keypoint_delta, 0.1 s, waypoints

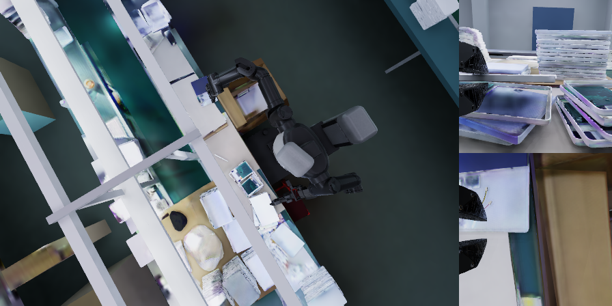R -148 1461 532, -12 99 -6, 42 0 -91, 23. L 328 1445 -311, -89 22 -40, 18 97 14, 10. Camera 1529, 0 100 6, 100 0 0

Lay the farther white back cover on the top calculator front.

R499499500498500503502500495 L500504501499491499502511502
